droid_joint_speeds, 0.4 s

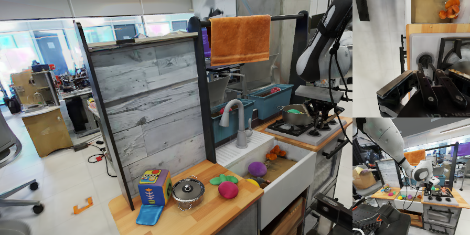R joints -20 62 -13 -86 20 153 43, 602 -371 176, 9 -7 -99, 99 7 8, 19. Camera 245 434 538, 85 -41 -33, -48 -86 -14

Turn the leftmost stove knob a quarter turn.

[0.00, 0.00, 0.00, 0.00, -0.01, 0.00, 0.00, 0.78]
